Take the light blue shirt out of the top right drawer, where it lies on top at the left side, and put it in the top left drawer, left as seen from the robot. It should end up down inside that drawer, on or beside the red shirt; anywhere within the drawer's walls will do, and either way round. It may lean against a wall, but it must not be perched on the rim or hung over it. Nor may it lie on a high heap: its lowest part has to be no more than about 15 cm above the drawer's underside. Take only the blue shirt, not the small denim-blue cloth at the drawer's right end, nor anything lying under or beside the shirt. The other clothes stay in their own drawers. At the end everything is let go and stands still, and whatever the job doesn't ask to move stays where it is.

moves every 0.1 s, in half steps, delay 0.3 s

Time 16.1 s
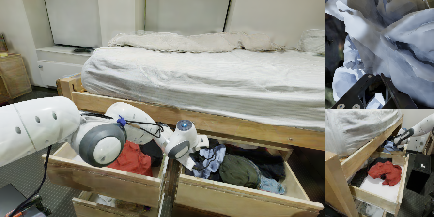C528 R562679427535589529433502575034e455575343

R494494513502498500479
R494494513502498500480
R492494511502500500481
R492496509502500500481
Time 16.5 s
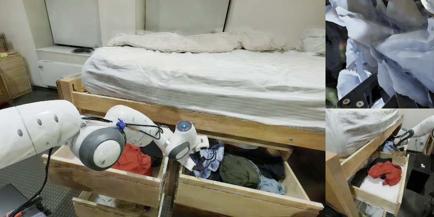C528 R563679427536589529434503575020e455578343

R492496509
R492496509
R492496509
R493496507
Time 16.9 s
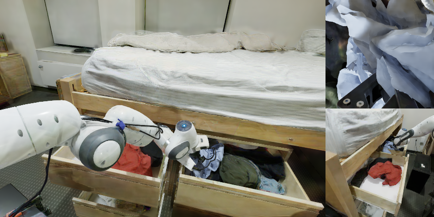C528 R563679428536589529434503575018e455578343

R493496507
R495496507
R493496507
R495496507
R495496507
R493496507
R493496507
R495496507
R495496507
R495496507
R495496507
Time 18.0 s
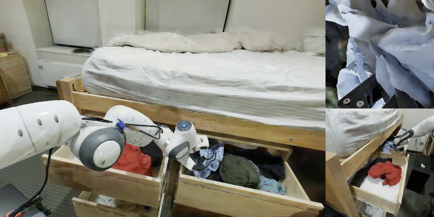C528 R563679428536588529434503575018e455578343

R495496507
R493496507
R493496507
R493496507
R493490505
R493484505
R493480503
R493474503
R492468501
R492464499
R490460496
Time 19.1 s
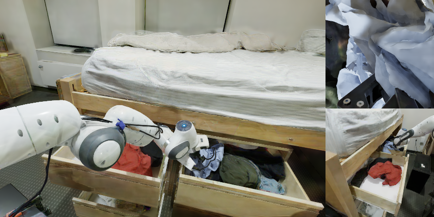C528 R563679428536588529434503575018e455578343

R491456494502498502490
R491458494
R489458492
R489460490502500502490
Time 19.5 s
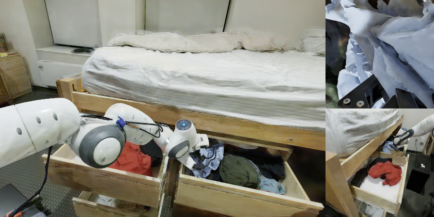C528 R563677428537588529434503575018e455576343

R490460488
R490458486500500502490
R488458486500502502490
R489456484
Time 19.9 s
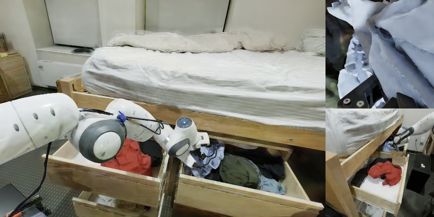C528 R563675428537588529434502575018e455572344

R489456484502504502490
R489456482
R489456480502506502490
R489456480502506502490
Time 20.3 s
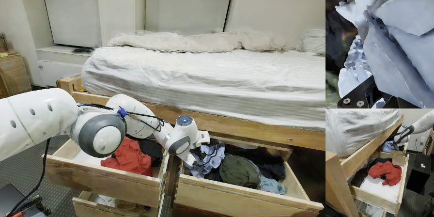C528 R563672428537588529435502576018e455568345

R489456480502506500490
R488456478502508500490
R488456478502508502490
R488458478502508502490
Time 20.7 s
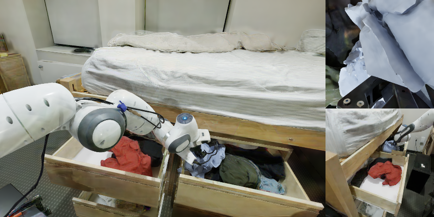C528 R563669427537588529435502576018e455564345

R490456478502508502490
R488456476502510502490
R488456476502510502490
R488454476502510502490
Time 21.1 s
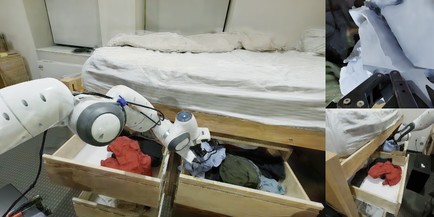C528 R562667426537588528436503577018e455561346

R488454474504510503490
R488452474504510501490
R488452474504510501490
R488452474502510500490
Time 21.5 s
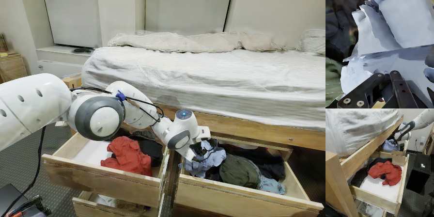C528 R562664426538589527438503579017e454558346

R488452474502510502490
R489452472502510502490
R491454470504510503490
R491454468504512503490
